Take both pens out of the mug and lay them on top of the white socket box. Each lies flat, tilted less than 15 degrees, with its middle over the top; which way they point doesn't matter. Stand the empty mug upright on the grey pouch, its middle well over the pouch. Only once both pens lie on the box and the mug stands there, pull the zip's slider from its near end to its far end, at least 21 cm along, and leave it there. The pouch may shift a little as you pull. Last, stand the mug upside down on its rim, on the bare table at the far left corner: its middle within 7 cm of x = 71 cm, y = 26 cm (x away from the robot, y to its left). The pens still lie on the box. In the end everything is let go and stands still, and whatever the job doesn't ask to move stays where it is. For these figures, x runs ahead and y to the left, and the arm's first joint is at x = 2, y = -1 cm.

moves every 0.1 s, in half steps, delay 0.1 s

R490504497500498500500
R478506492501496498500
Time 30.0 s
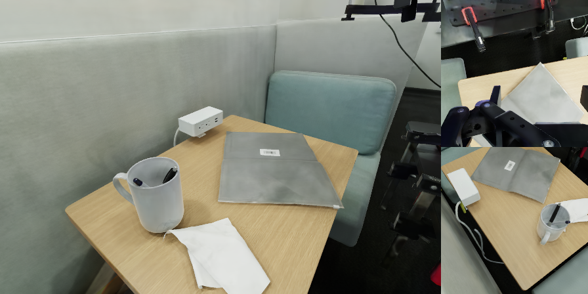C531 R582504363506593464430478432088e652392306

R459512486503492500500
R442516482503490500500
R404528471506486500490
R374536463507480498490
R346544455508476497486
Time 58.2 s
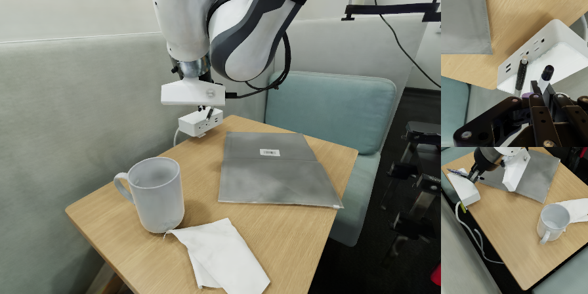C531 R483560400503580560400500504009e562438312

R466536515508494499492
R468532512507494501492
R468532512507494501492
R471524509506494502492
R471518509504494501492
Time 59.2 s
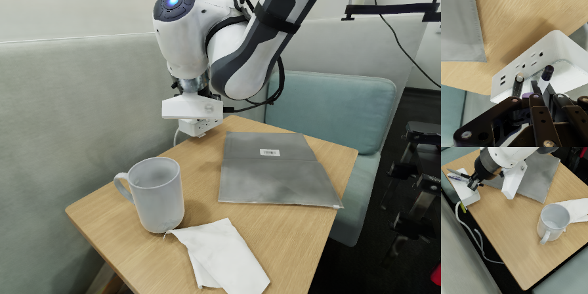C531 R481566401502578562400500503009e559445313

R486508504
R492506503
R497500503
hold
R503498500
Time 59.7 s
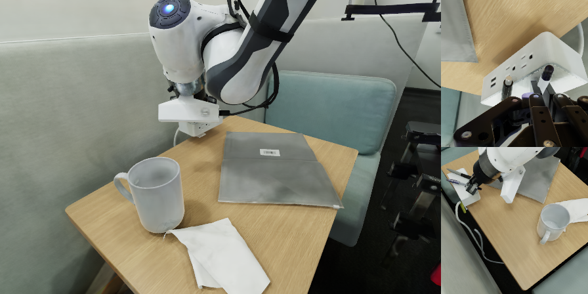C531 R478568402500577563400499501009e558448313

R504498498
R504498498
R504498498
R504498498
R504498498
R504498498
R504498498
R504498498
R504498498
R504498498
R504498498
R504498498
R504498498
R504498498498500499517
R503496500500500500517
R501496498500500500516
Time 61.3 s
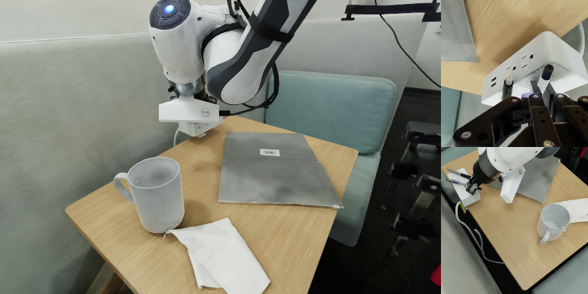C531 R478568402500577564400499501014e558448313

R501496498500500500507
R501496498
hold
hold
hold
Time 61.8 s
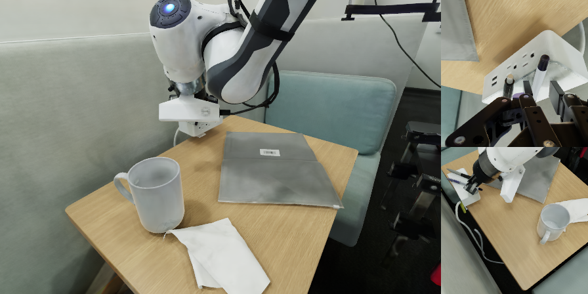C531 R478567402501577564400499501026e558448313

hold
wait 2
R500480497
R499458492
R498418480498496499500
R500386466497494497500
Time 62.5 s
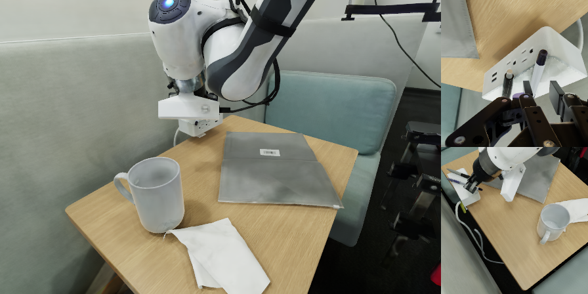C531 R478564401500577564400499501026e559445312

R499386436489476488507
R500398411482458482507
R500434392474444475505
R502464384470436474500
R497484384468430473500
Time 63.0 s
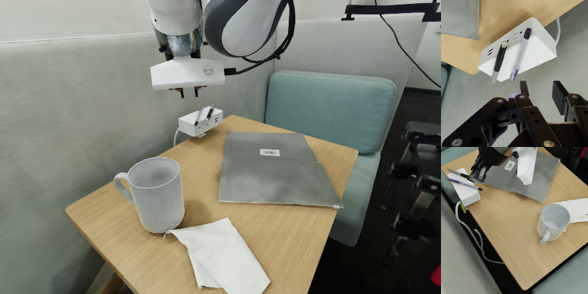C531 R475546389494581559402506482033e567429310

R493492389468428475500
R488492395467426477500
R484492399469428478500
R481490399467428480506
R482492398467430480506
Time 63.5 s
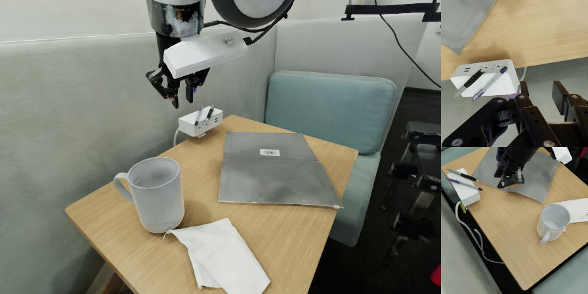C531 R474545367488591539422516440034e574419316

R485492398467430477500
R487492399468430475500
R482492401470432477500
R475492403470432477500
R472504413470438480500
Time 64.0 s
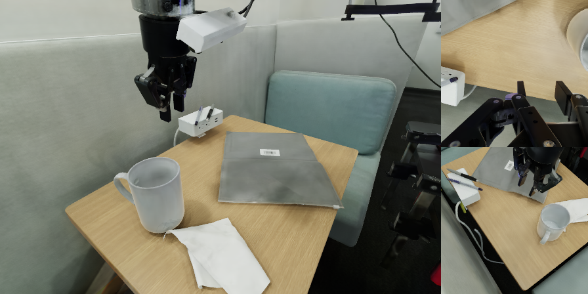C531 R473543346492598517459512410039e577417321

R468518420472442481500
R467546446476458488500
R466572469481472492500
R468568488485486495500
R469550500489494498500
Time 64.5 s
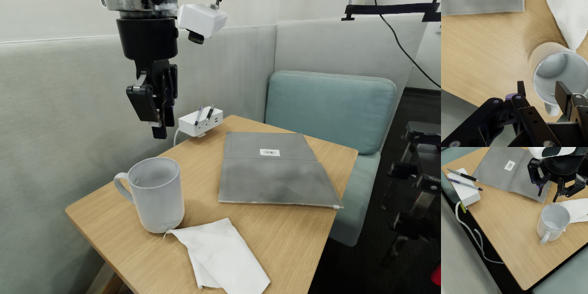C531 R473546332500600505490505401039e575419323

R469528505489498501500
R469512505490500502500
R472506505492500503500
R476506506493500502500
R485506503
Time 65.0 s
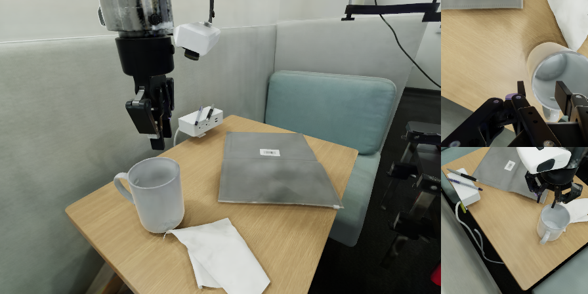C531 R471550332501600501492501400039e572423325

R490506499
R494504498
hold
hold
R503496500
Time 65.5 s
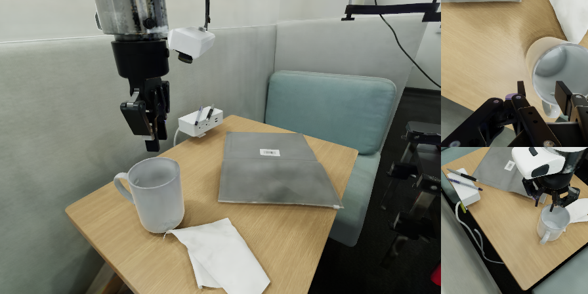C531 R469551332500600499492499400039e571425326

R504496501
R504496501
R504496501
R504496501
R504496501
R504496501
R504496501
R504496501
R504498501
R504498501
R504500501
R504500501
R504500501
R504500501
hold
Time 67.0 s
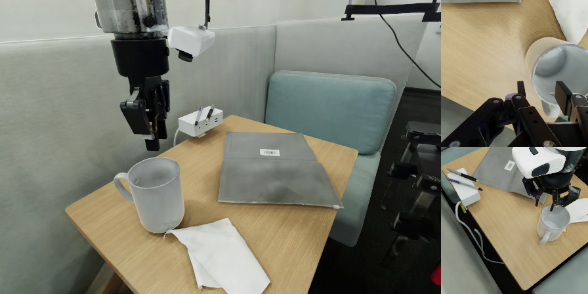C531 R469551332501600499492499400039e571425326

hold
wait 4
R499522502
R500540503
R497564503
R492580501
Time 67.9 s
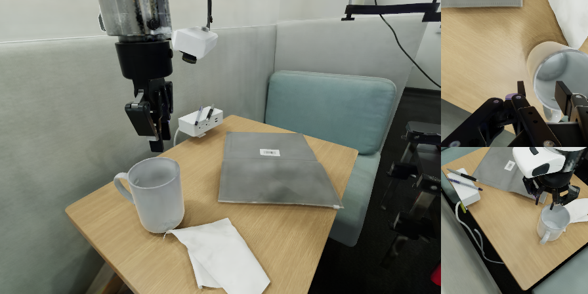C531 R471552333502600500492500400039e571425326

R487580500
R484572500
R480550502
R477530502
R476516503
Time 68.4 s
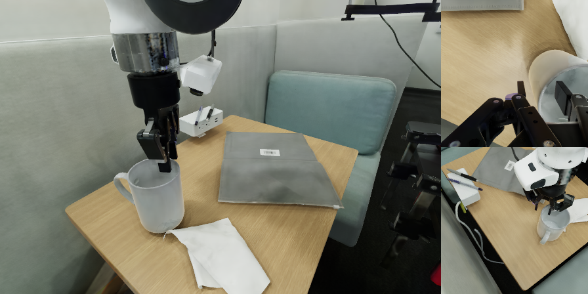C531 R473563332502600499492499400039e568430326

R475510502
R476510503
R479512503
R485514503
R490510502
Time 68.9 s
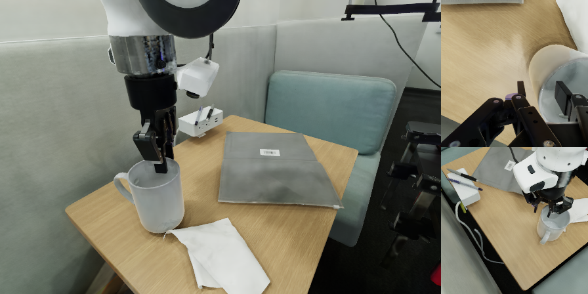C531 R470564332501600499492499400039e567431326

R496506502
hold
hold
R503496500
R503496500
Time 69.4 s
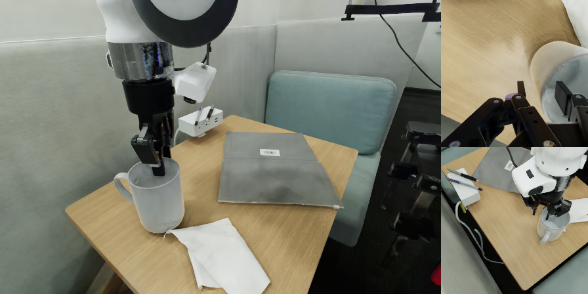C531 R469565333500600500492500400039e566433326

R504496498
R504496498
R504496498
R504496498
R504496498
R504496498
R504496498
R504496498
R504496498
R504498498
R506498500
R506500500
R506500500
R504500501500500500462
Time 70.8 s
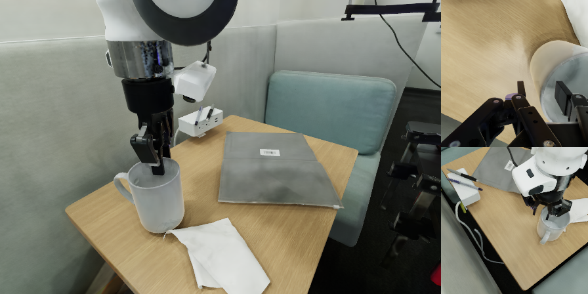C531 R469565333500600500492500400039e566433326

R503500500500500500462
R502500501500500500465
R500500500500500500474
R499500502500500500483
R499500502500500500492
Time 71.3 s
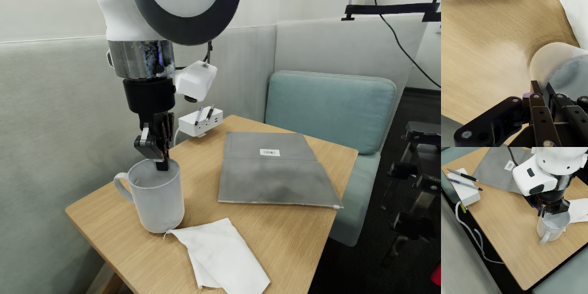C531 R470565332500600500492500400007e567432326

R500502503500500500495
R500502503500500500495
R500502503500500500495
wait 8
R502478501
R502454501500502500495
R515434513500518500495
R527416521500534500495
R543420529500554500495
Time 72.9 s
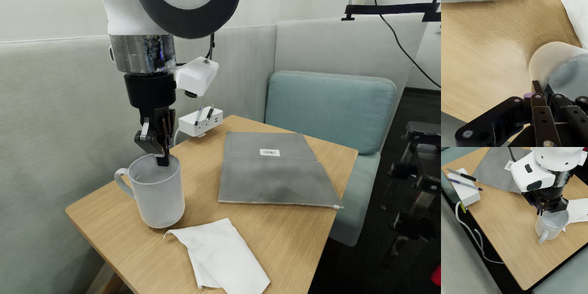C531 R470562335500600500487500401006e568430327

R557432535498568499495
R567450536497576500495
R567462536497578500495
R562468532497580503495
R556468530498582506495
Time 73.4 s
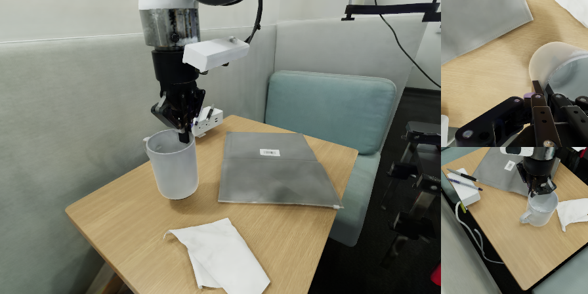C531 R481556345502600501447502415006e574422327

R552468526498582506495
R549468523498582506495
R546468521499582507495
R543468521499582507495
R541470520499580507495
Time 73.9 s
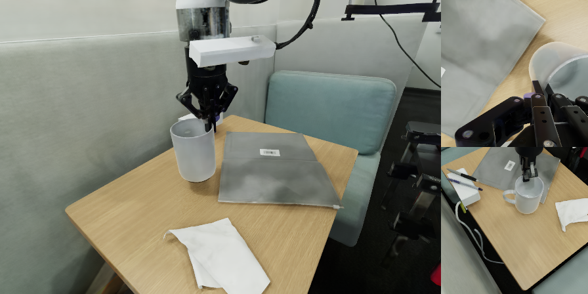C531 R493555353503600501412503453006e579416327

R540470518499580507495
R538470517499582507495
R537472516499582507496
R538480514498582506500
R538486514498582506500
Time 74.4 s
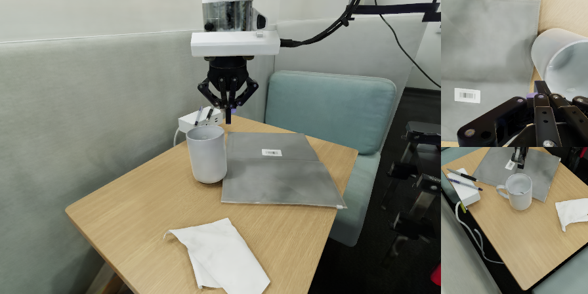C531 R502553360502600501400502503000e583412325

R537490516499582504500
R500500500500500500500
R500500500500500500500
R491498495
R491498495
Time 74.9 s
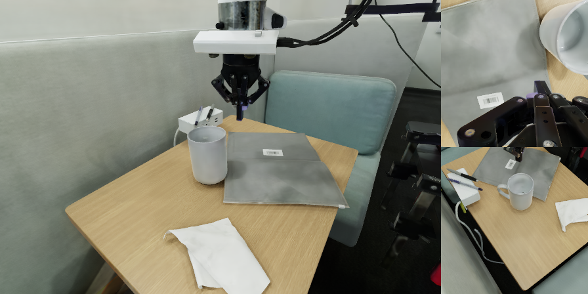C531 R508553364503600501404502529000e585410325

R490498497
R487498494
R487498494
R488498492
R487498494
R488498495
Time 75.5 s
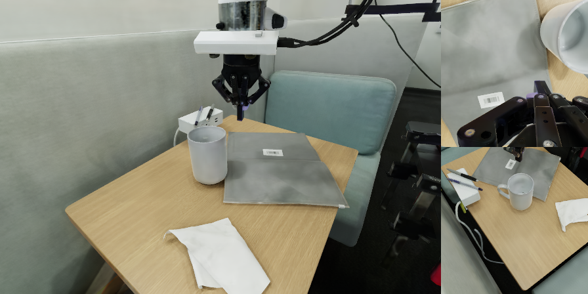C531 R509553364503600501404503529000e585410325

R490498497
R492500501
R495500503
R497502503
hold
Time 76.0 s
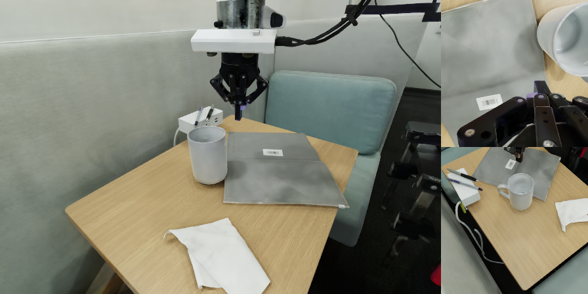C531 R507552363502600501404502530000e585410324

hold
hold
hold
hold
hold
hold
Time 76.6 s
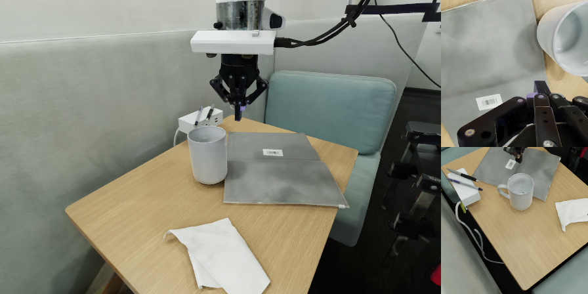C531 R507553363502600501404502530000e585410324

hold
R498498499500494500514
R497500497500490500506
R493500496498480499500
R488500495498470499495
R484500494497456497508
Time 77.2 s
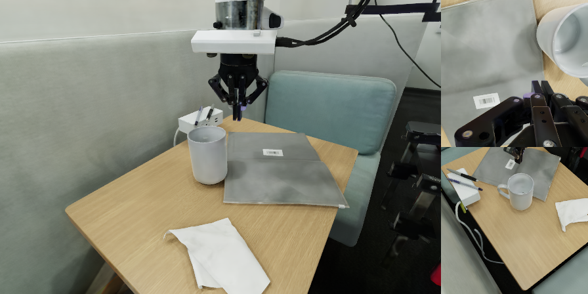C531 R506553363502600501403502524006e585410324

R481502494495446496508
R480502496495438496514
R480502499497434495508
R479502500497430495514
R479502500497428495508
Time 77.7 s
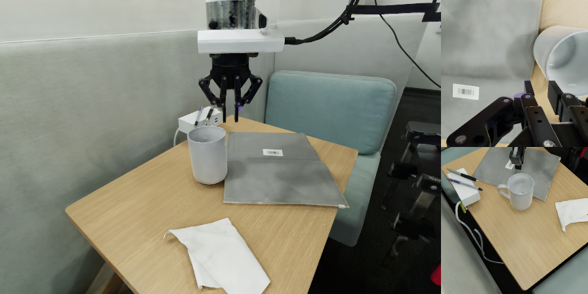C531 R502553361502600499401502490024e583412325

R479504500497434495513
R483504501497442495507
R489518504500456494505
R496532505500468494500
R500548506501480496500
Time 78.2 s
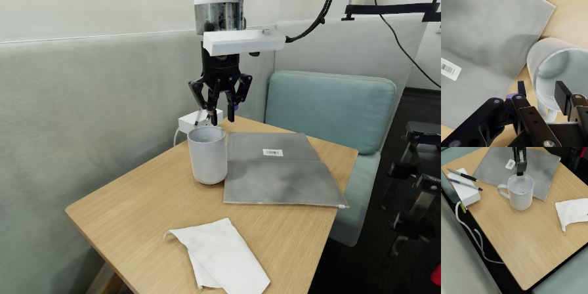C531 R498554360504600498410502456038e581415328

R503558505501488496500
R502554507501492498500
R498548509503494500500
R495530509503494503500
R493516508
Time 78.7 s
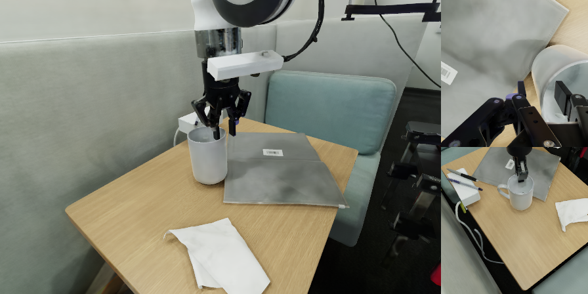C531 R500563360507600497413504451038e577419329

R493504508
R495498506
R495496506
R495498506
R498498506
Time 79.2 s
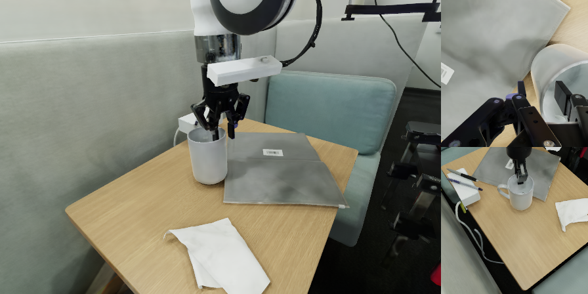C531 R499565360506600498413504450038e576420329

R499498504
hold
hold
hold
R501498498500502500462
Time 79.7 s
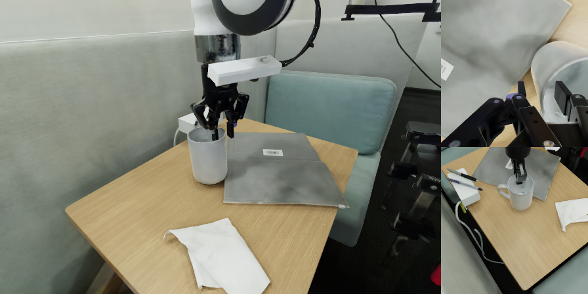C531 R499565361505600499414504449038e576420330

R503498500500502500462
R503498500500502500466
R503498500500502500475
R503498500500502500484
R503498500500502500493
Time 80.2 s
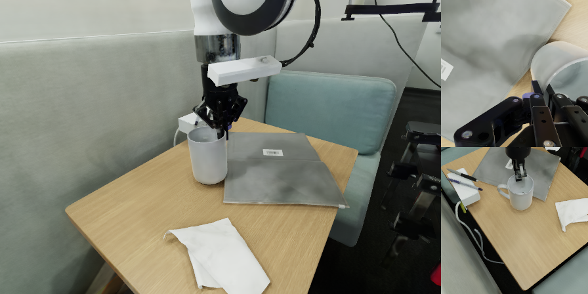C531 R498565361505600499414504449007e576420330

R504500498500502497495
R504500498500502497495
R504500498500502497495
R504500498
R504500498
R504500498
R504500498
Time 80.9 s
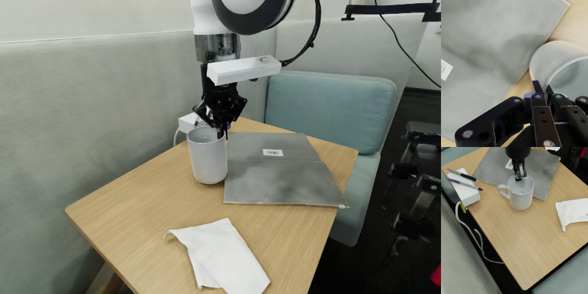C531 R498565361505600499414503450006e576420330

R504500498
R506500500
R504500498
R503502500
hold
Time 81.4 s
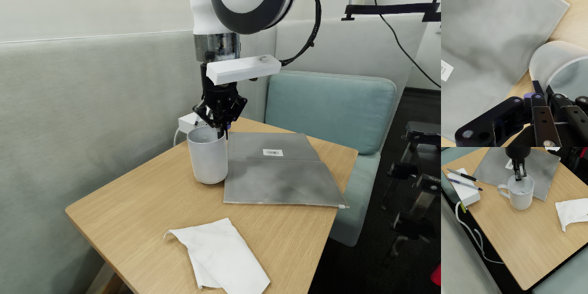C531 R498564361505600498413504450006e576420330

hold
hold
hold
hold
hold
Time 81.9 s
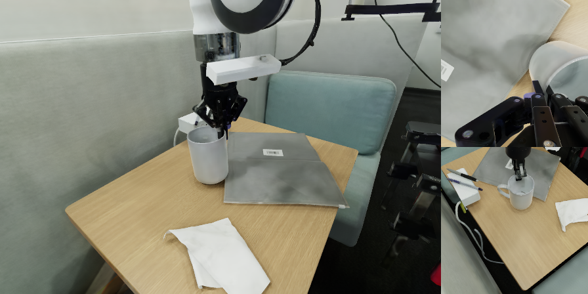C531 R499564361506600499414504450005e576420330

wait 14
R504478501500502500495
R506454502
R518442507500520503495
R525432511503538505495
R532432515504558511495
R536434513504568514495
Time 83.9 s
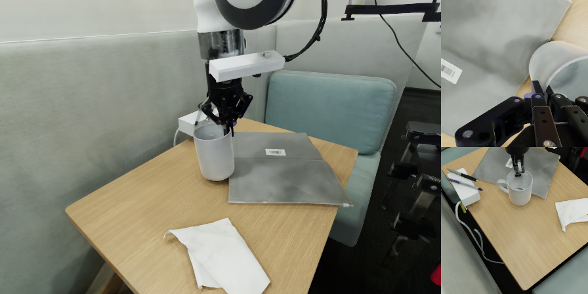C531 R503563363509600499410508458005e577419330

R536440510503576515495
R533446510504578517495
R529452509506580518495
R526454509506580518495
R522456511506580518495
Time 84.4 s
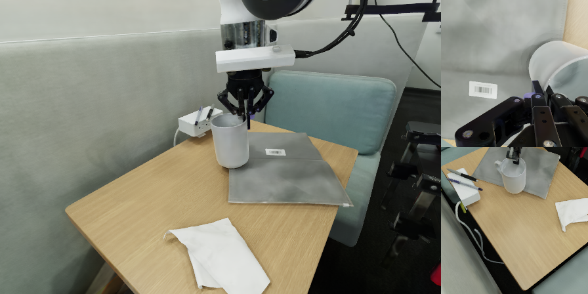C531 R514560368509600499400509501005e582413328

R521456513506580518495
R517458514506582518495
R514458517506582518495
R511460518504582517495
R510460519504582517495
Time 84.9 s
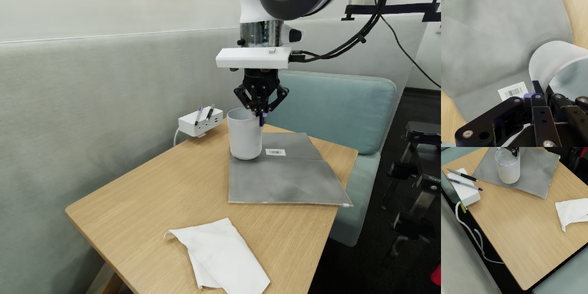C531 R523560372508600500412507547005e585411327

R506462518504576517495
R503464515504570517495
R494476510504556517495
R488488505504542517495
R480496502504528517495
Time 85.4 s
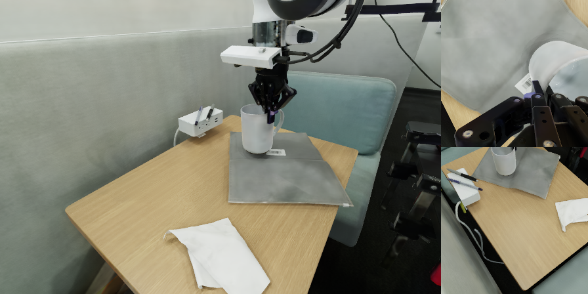C531 R528560375507600499438505578005e586410326

R475502502503518515495
R470506504504512514495
R468508504504510514495
R465506504504508514495
R465506504504508514495
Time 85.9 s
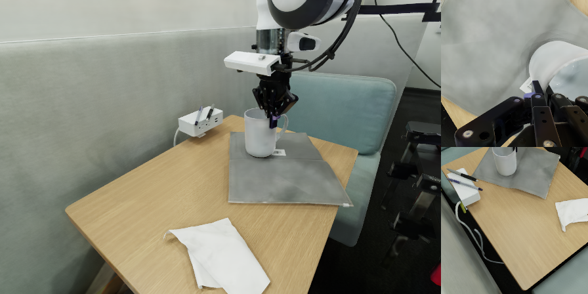C531 R530563375506600499443505582005e584411326

R466506505504506514495
R468506504504506514495
R469506505502506513495
R470506504502506513495
R470504504502504513495
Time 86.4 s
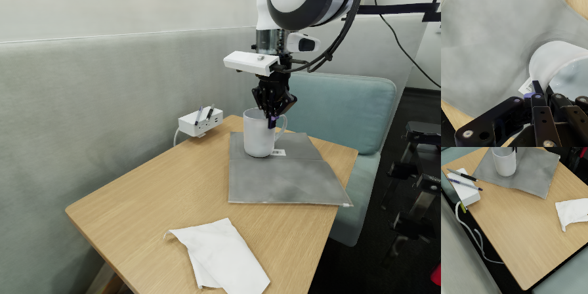C531 R529563375505600499444504583005e584411326

R472504505504504511495
R472504505504504511495
R472504505504504511495
R486502501504504511533
R503498497504504511533
R503498497504504511530
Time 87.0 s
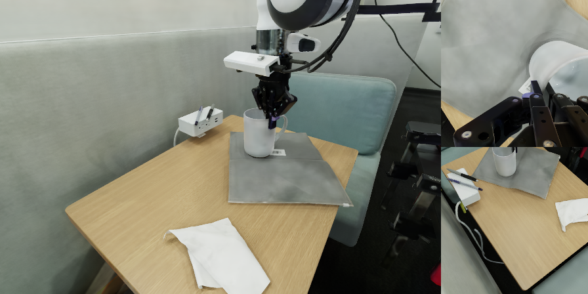C531 R530564375505600499444504583013e584411326

R494492500502504513521
R485462503502504513512
R479434503502504513500
R485406495500494516500
R499386483495484515500
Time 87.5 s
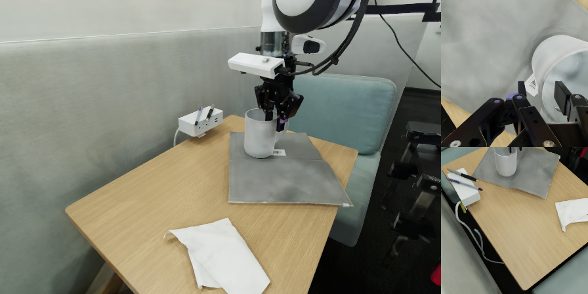C531 R531563375505600500444503583038e586410326

R524410457487466518500
R544440440480448520500
R567486415476436522500
R579520399475432523500
R582546389478430523493
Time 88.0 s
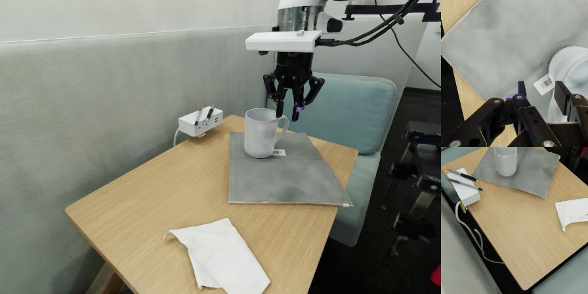C531 R539556367501599490423508563038e596403326

R582560389479430524493
R581564393482432524495
R579570402486434522500
R568574421492444519500
R559578434496454517500
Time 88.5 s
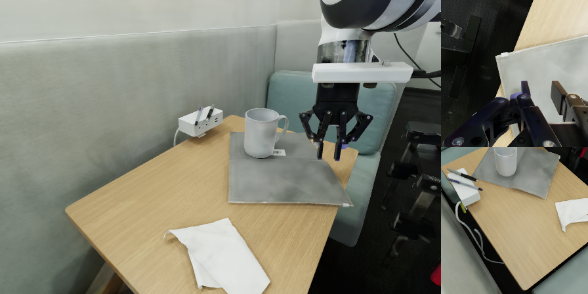C531 R557569343500595470402506520030e595404329

R541574459500472513500
R528570477503486508500
R511546499508494507500
R494526513508500507500
R483508520509502505500
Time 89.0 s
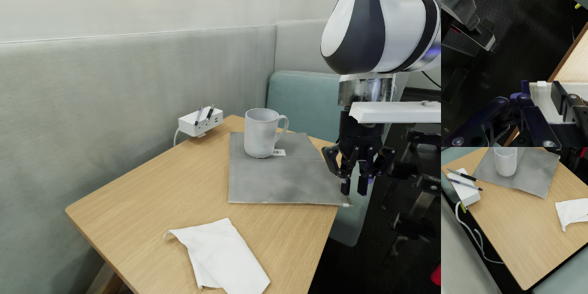C531 R567581332502594465400503502030e587412335

R479498524510504506500
R480496523510504506500
R483494523509504505500
R490496518507504504500
R494496513506504502500
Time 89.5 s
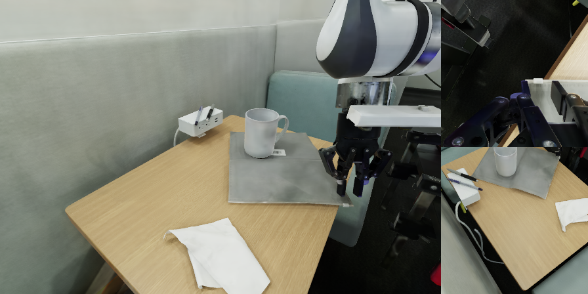C531 R565582333500595467400501503030e586413336

R498496506
hold
hold
hold
hold
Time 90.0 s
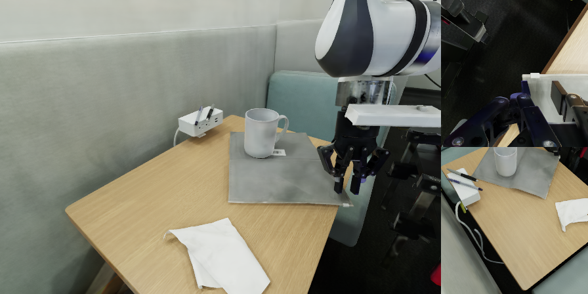C531 R565582334499595469400500504030e586413337

hold
R501506498
R503516497
R504522495
R504528495
R503532497
R500534500
